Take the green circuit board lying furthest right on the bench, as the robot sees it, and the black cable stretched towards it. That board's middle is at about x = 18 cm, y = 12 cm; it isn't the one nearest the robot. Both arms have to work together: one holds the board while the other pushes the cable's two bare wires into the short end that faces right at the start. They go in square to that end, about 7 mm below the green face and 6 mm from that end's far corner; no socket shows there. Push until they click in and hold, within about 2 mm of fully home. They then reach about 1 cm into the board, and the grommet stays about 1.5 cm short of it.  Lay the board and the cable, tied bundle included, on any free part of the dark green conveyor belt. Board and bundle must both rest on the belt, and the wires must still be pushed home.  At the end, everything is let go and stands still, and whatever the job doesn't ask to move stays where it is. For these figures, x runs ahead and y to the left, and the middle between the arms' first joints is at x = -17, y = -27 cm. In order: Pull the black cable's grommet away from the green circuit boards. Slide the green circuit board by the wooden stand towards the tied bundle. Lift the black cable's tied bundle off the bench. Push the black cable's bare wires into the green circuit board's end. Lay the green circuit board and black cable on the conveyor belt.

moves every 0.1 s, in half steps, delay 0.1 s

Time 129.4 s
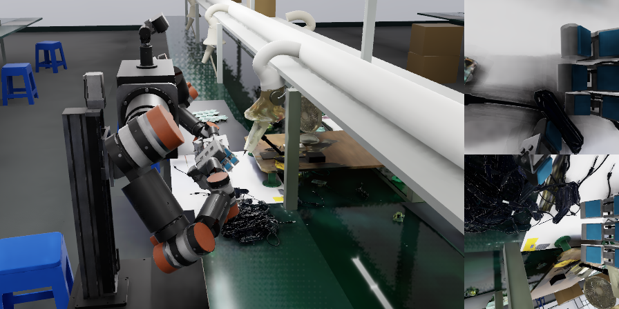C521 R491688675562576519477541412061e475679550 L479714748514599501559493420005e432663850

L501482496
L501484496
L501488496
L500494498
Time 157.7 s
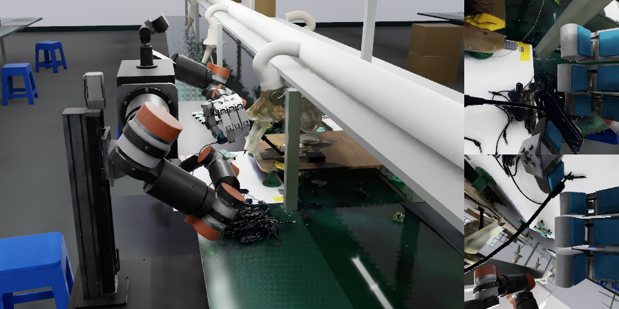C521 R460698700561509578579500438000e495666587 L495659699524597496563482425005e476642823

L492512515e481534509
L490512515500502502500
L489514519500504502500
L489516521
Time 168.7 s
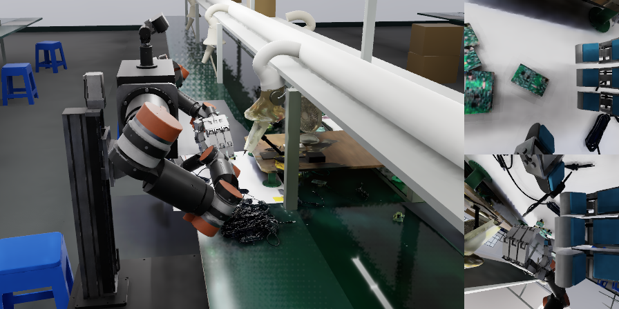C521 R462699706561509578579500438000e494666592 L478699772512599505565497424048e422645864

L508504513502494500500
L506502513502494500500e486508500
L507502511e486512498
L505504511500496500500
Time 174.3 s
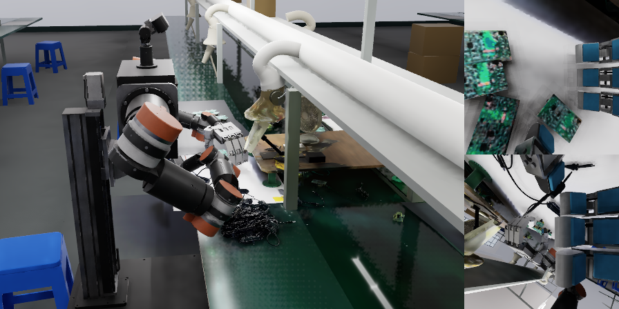C521 R462699706561509578579500438000e494666592 L490710780508600505581497442048e411667852

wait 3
L500502500
hold
L500502500
L500504500
L500504498
L500504498
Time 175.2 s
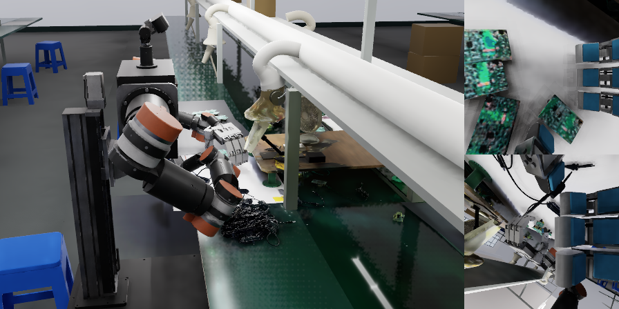C521 R462699706561509578579500438000e494666592 L490711780508600505582496442048e411668852

L500504500
hold
L500504500
L500504500
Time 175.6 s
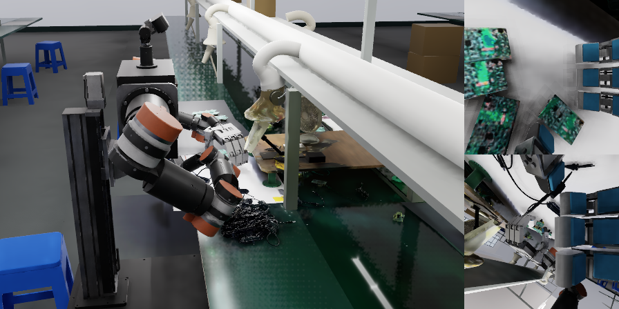C521 R462699706561509578579500438000e494666592 L490712780508600505582496442048e411668851

L500504500
hold
L500504500
L500504500
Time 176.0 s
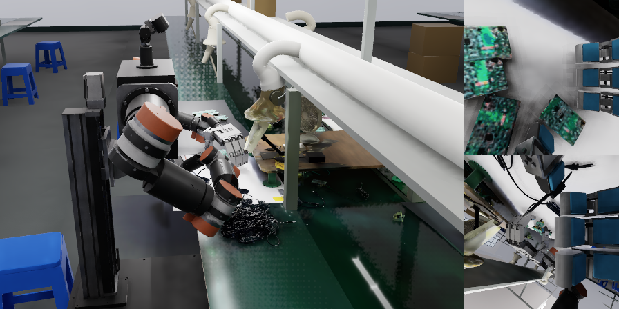C521 R462699706561509578579500438000e494666592 L490712780508600505582496442048e411668851

L502502498500500500463
L500500500500500500463
L500500500
hold
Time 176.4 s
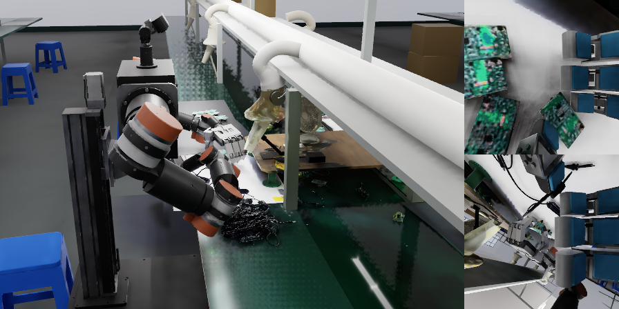C521 R462699706561509578579500438000e494666592 L490712780508600505582496442015e411669851

hold
hold
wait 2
R502498500502500498500 L498494500
R502498498 L498486502
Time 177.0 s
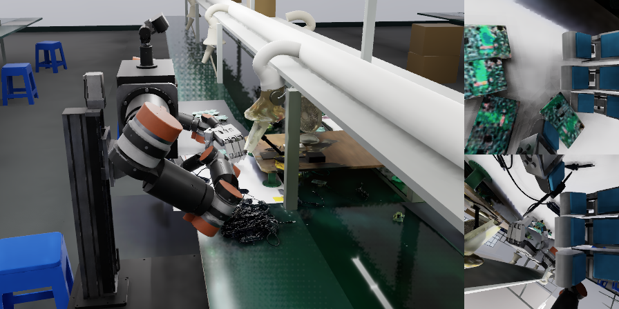C521 R462699706561509578579500438000e494666592 L490712780508600505582496442014e411668851

R505494497505502495500 L492480499500502500496
R508488497510502489500 L489478494500504502500
R508486497510502489500 L487478492500506502500
R506490499507500491500 L491482493
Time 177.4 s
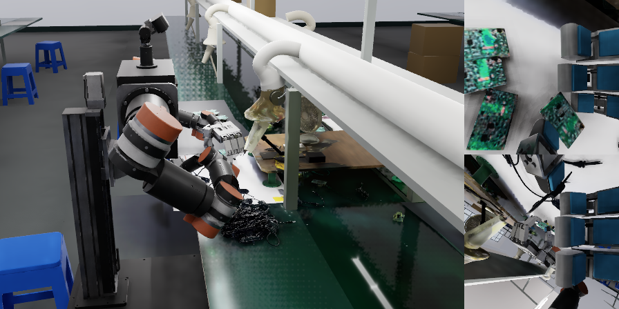C521 R463698706563502578578499437000e494666590 L488708779507600504580497441009e411666853

R504490499507500491500 L489484490500506502500
R506490497509502491500 L486484486497508504500
R506490497509502491500 L486484484497508504500
R506490497507500491500 L486484484497508504500
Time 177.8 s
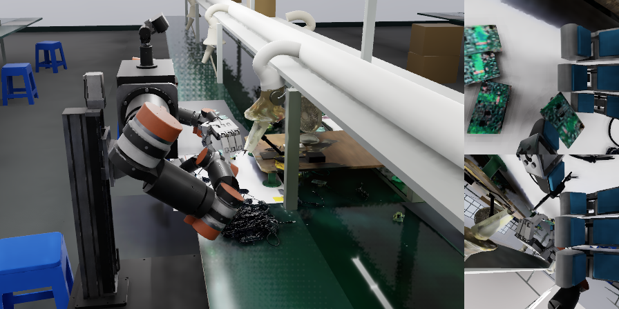C521 R464696705563494577577498437000e495667588 L486705777506600503578498437009e412665854

R506488497507500491500 L486482484500508502500
R506488497509502491500 L486482484500508502500
R504492499507500495500 L489488488498506502500e509506495
R502494498505500495500e509494495 L494488485498506502500e509508493
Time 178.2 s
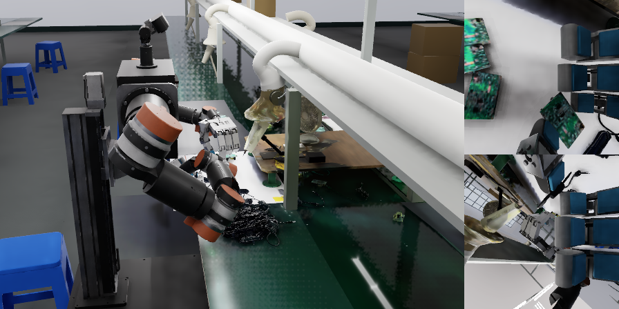C521 R465693705563485576577497436000e495667586 L483701774503600502574499432009e414664855

R504492499507502493500e509492495 L495486481497506504500
R506490499507500491500 L493484479497506504500
R506490499507500491500 L493482479498506502500
R504490499507502491500 L493482479498508502500
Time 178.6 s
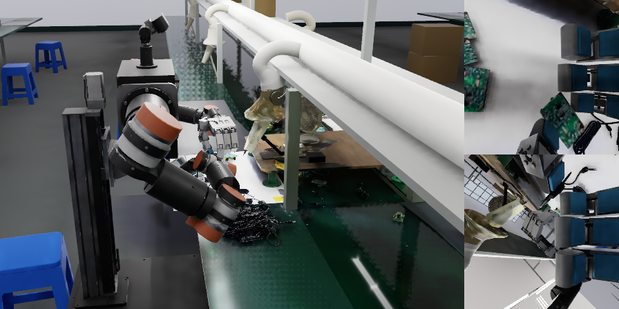C521 R466691705562478575576495435000e496666585 L481698770501600500571499429009e417665854

R504490499507502491500 L493484479496508501500
R504490499509500493500 L495484481496506501500
R504492501507500493500 L497484481
R504494501507502493500 L499482478498502502500
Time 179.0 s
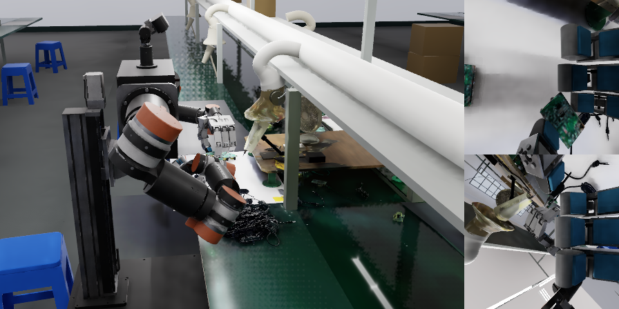C521 R467689704561470573575495434000e496667583 L480695765499600497567499426009e420666853

R502490502509502491500 L501482478495504503500
R502492500507500491500 L501482478495504503500
R502492500507500493500 L501482478496502501500
R502492502507502493500 L501482478496502501500
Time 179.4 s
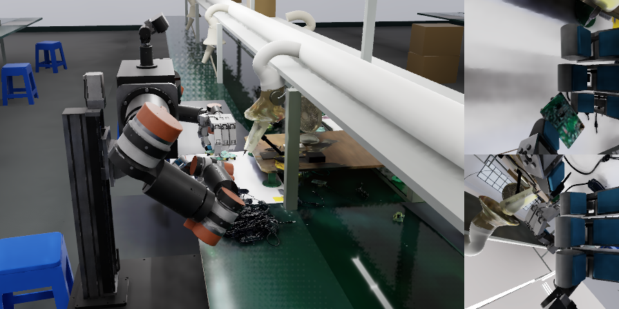C521 R468688705560462571574494433000e495668582 L479691761497600495566498424009e423667851

R502490502507502493500e502498500 L501484478496504501500
R502492502505500495500e506494499 L502490486
R502494500505500493500 L502488484496500501500
R502492502507500491500 L503486480496500501500
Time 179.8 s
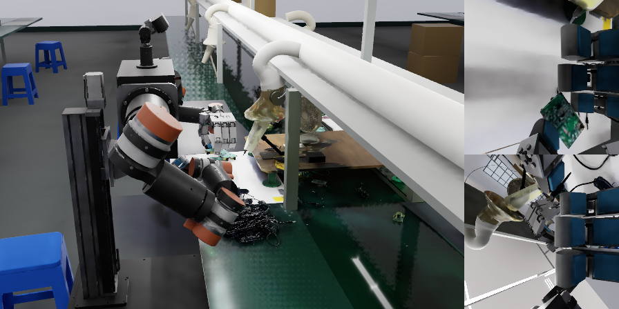C521 R469686705559456568573493433000e495668582 L480688757496600492564497423009e426668849

R502490502509500491500 L503484478496502499500
R502492502509502493500 L503482476494502501500
R502492502507502493500 L503482476494502501500
R501490504507500491500 L505484478494502499500
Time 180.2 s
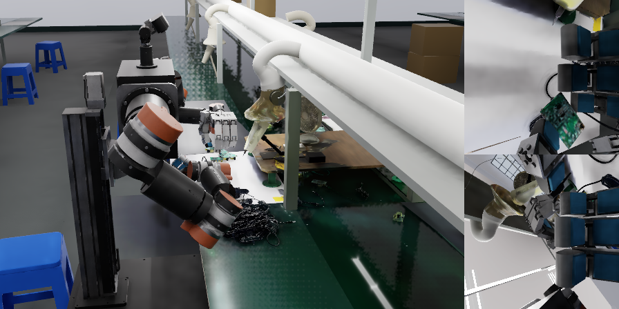C521 R469685706556449565572493431000e493670581 L480685752495599488563494423009e428670846

R502492502507500493500 L504488482
R502492502507502491500 L505490480492498499500
R503490505510502489500 L507488477488498498500
R503488505512500489500e498502498 L509488477488498498500
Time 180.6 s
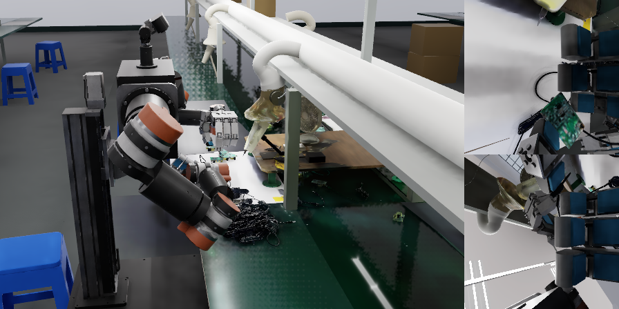C521 R470683707553442561571492430000e492671581 L481682747496598483564490423009e429672843

R504488503512500489500e498502498 L509488477488496496500
R504490503510502489500 L509490477488496496500
R501490504510502489500 L509492479488496496500
R501486504512502487500 L511492481488496496500
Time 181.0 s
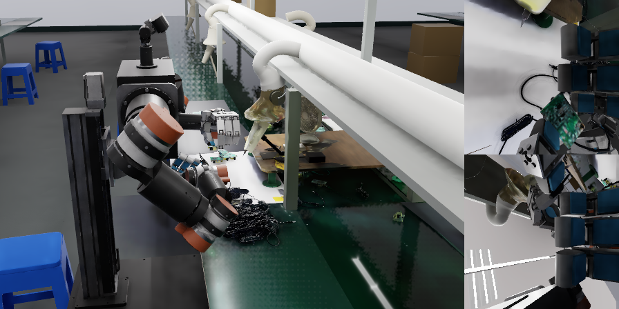C521 R470680707548433556570491429000e490673580 L484680743499597475565481426009e429676838

R504488503512502489500 L509492481488496496500
R504490503509502491500e502498502 L508494483489496494500
R502492502507500491500e503496505 L508496485490496497500
R499490504505500491500 L506496489492496499500
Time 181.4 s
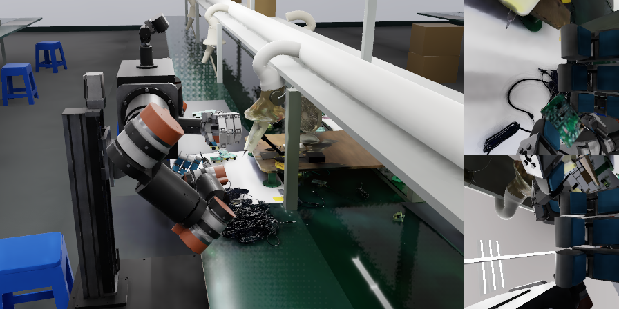C521 R471678708544425550568491428000e488674580 L486678739503594467566473430009e427680833

R504492503507502491500 L503496492494498497500
R501488504512500489500 L503498492496498497500
R503490505510500489500 L503498492496498499500
R502490502509502491500 L503496494494498499500
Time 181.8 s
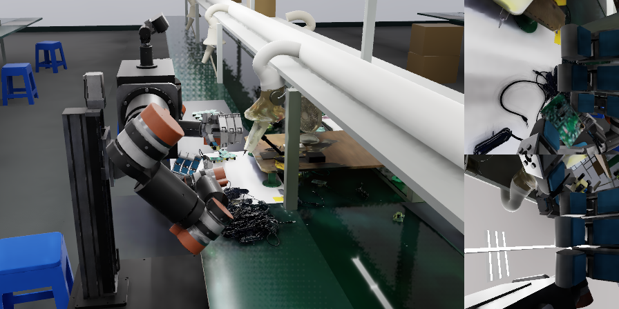C521 R472676709539420546568491427000e487675580 L486678737505593463567469432009e425682831

R502490502509502491500 L503496494
R502494502507500493500 L503498494
R502494502505500495500
R502494502505502493500
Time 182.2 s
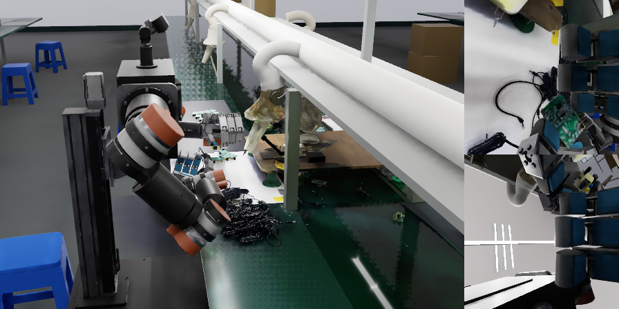C521 R472674710534415540566491426000e485677580 L487677736506592461568467434009e425683829

R502492502507502493500
R500494502507500495500
R500494500505500497500
R500494500503500496500
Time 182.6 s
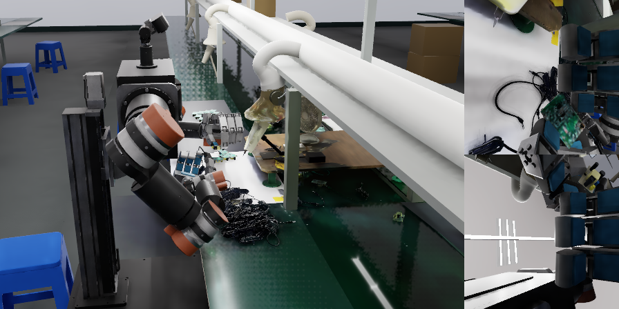C521 R473673710530412536565492425000e483678581 L487677736506592461568467434009e425683829

R502494502505500495500
R502494502505500495500
R500496500503500496500
R500496500505502497500
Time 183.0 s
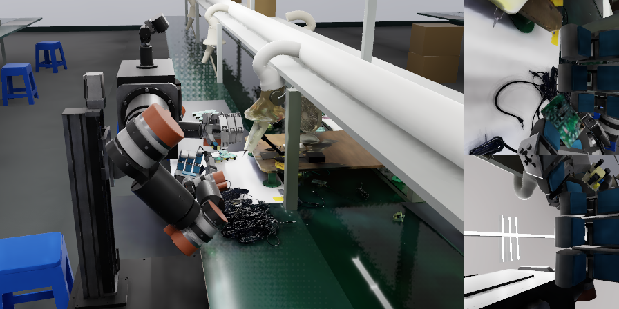C521 R473672711528410534565491424000e483678581 L487677736506592461568467434009e425683829

R500496500
R500496502503500496500
R502496502503500494500
R502496500505500495500
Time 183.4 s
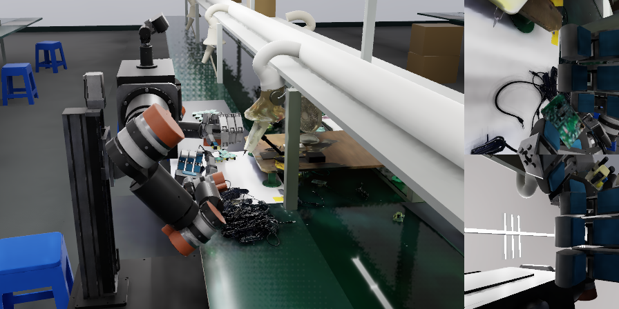C521 R473671711525409531564491424000e482678581 L487677736506592461568467434009e425683829

R500494500505500497500
R500496502503500496500
hold
hold
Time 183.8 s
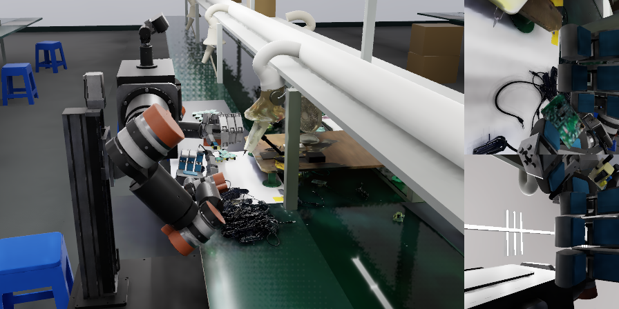C521 R473671711523407529564492423000e481679582 L487677736506592461568467434009e425683829

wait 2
L501502494
R500500500497498495500 L502502488502502502500
R500500500493496493500 L501500480505506507500
R500500500493496493500 L501500476507506507500
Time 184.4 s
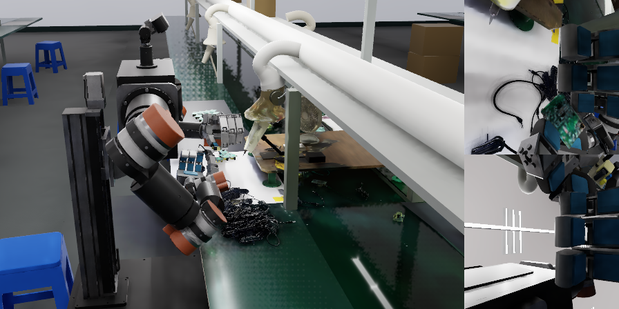C521 R473671711521407531564489424000e483678582 L487677734504592462567470433009e427683828

R498500500495498493500 L503500476505504505500
L502500486
R500500500496498497500 L502500488504504503500
R500502500495498495500 L500502484505504505500
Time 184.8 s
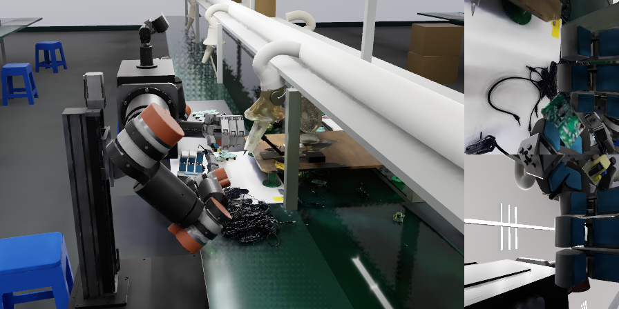C521 R473671711517408535565484426000e486675582 L488678730499594465566475429009e432682827

R500502500495498495500 L502500484503504505500
R500500500494498497500 L502500484503504505500
R500500500497498495500 L502500486503502505500
L499500492
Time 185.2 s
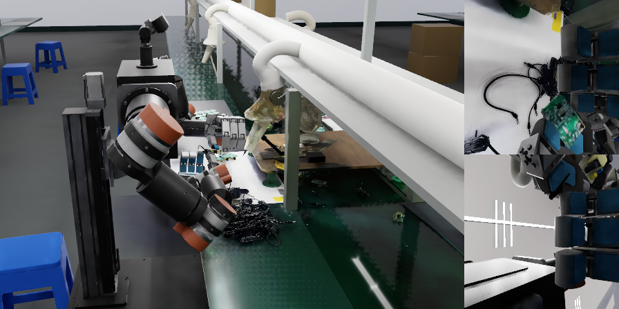C521 R473671711513409538566479428000e489673582 L488678727495595468565479427009e436681826

R500502500496498497500 L499500492502502502500
R500502500494498497500 L499500490
R500500500497498495500 L499500490504502503500
R500500500497498495500 L497500492
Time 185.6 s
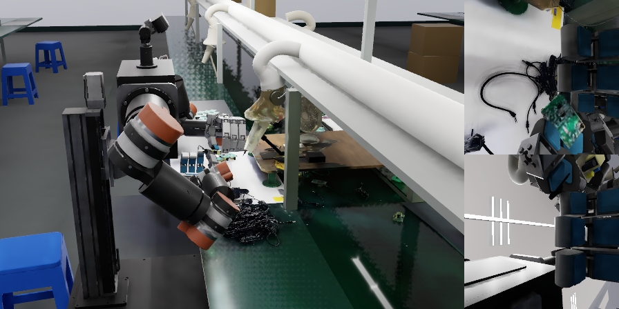C521 R473671711511409541566476429000e492671582 L488678725492595470565482426009e438680825

L499500492502502500500
R498500500498498498500 L499500492
R498500500496498497500 L499500494502502502500
hold
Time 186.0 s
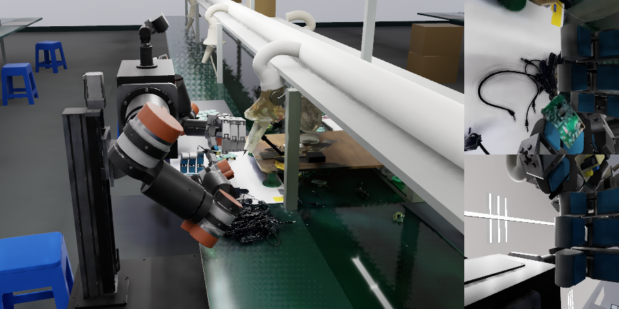C521 R473671711508410542566473430000e493669582 L487678723491595471564483425009e439680825

L498498498
R500502500496498497500 L499498496
R500502500495498495500 L497500495502502502500
L497500495
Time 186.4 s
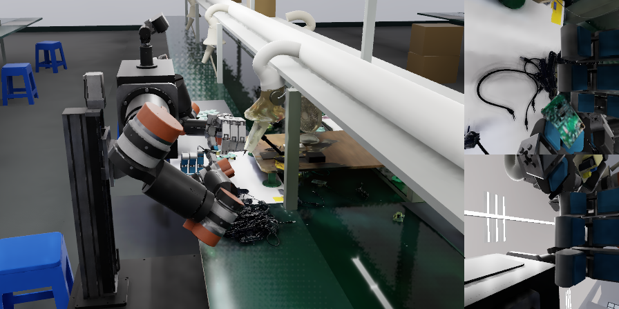C521 R473671711507411544566471431000e495668583 L487678722490596472564485424009e440679825

R500500500496498497500 L499500496
L496500497
R500500500496498497500 L496498497
L497500495e507492507
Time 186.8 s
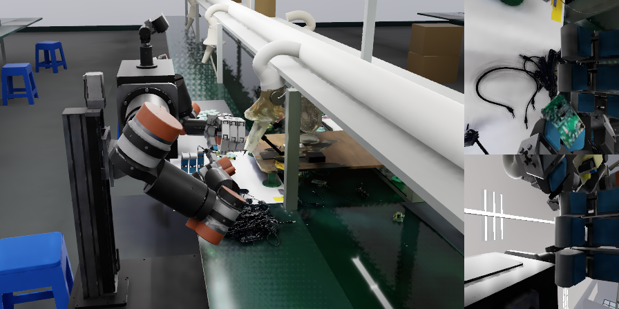C521 R473671711505411546566469432000e496666583 L486678721489596473563486424009e441679824

R500500500496498497500 L498500498502502500500e507492507
L498500500
R498500500497498495500 L498498498
R498502500497498495500 L497500495500500502500
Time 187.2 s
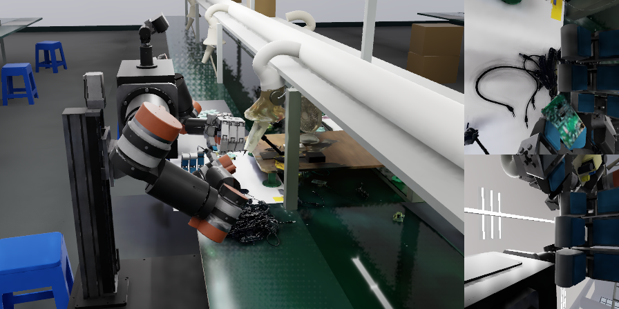C521 R473671711503412548567467433000e498665583 L486678721488596474563487423009e442678825

hold
hold
hold
hold
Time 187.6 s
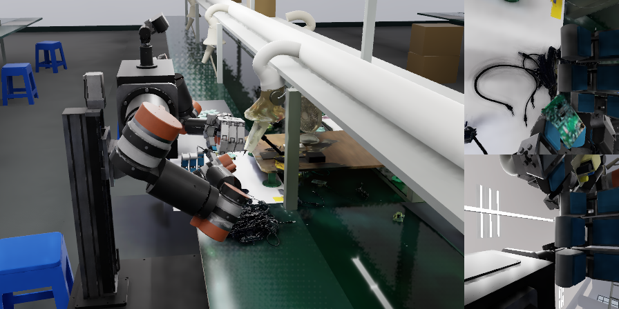C521 R473671711502412548567465434000e498664584 L485678720488596474563487423009e442678825

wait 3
R500502500
R500504498
R500504498
R500504498
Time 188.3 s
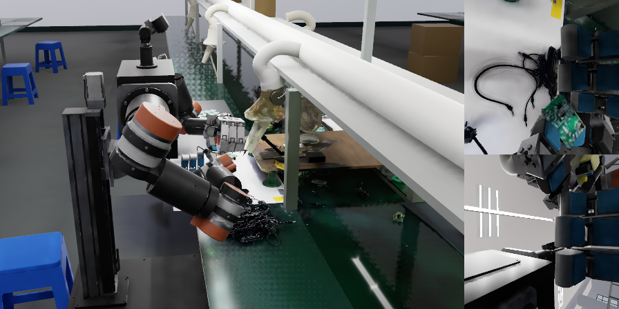C521 R473672711502413549567465434000e499664583 L485678720488596474563487423009e442678825

R500504498
R500504498
R500504498
R500504498
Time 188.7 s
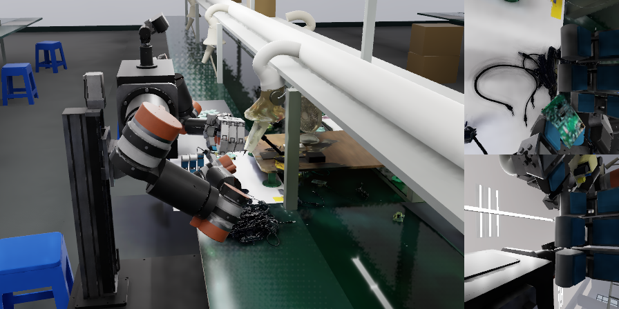C521 R473672711502413549567465434000e498664583 L485678720488596474563487423009e442678825

R500504498
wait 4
R500502498
R500502498
R502502500
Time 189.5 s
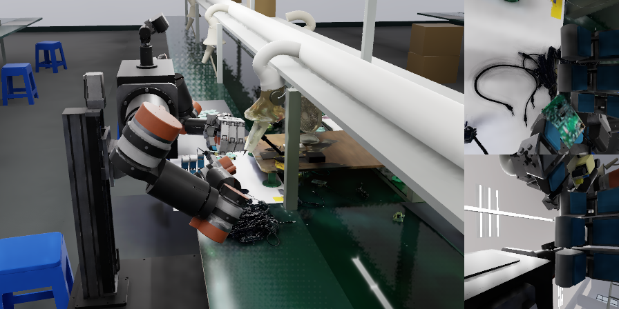C521 R473673710502413549567465434000e498664583 L485678720488596474563487423009e442678825

hold
R502502500
R502502502
hold
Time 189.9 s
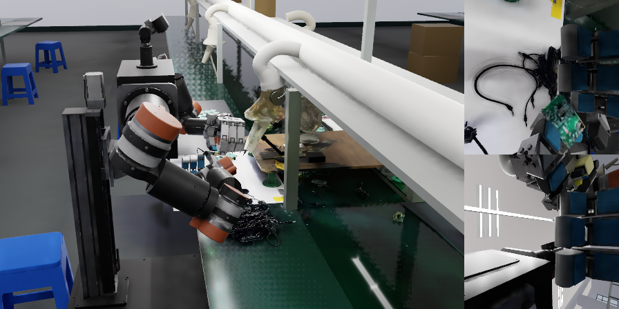C521 R473673710502413549567465434000e498664583 L485678720488596474563487423009e442678825

R502500500
R502500500
R502502502
R504502503
hold
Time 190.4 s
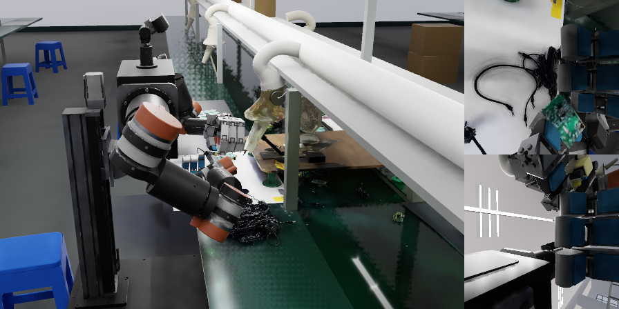C521 R473674711502413549567465434000e498664583 L485678720488596474563487423009e442678825

hold
R502500500
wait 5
R500500502
R500498502
hold
R502500502
hold
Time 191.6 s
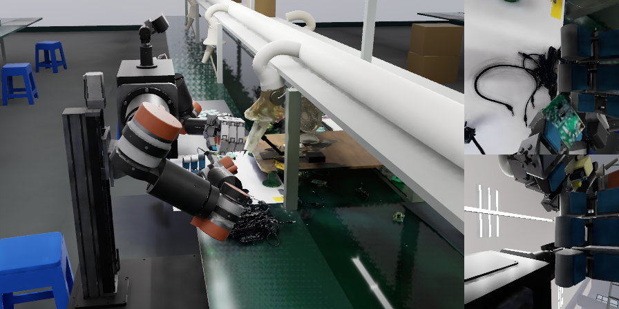C521 R474674711502413549567465434000e499663584 L485678720488596474563487423009e442678825

R502500502
hold
R500500500
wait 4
R500500502
hold
hold
R500500502
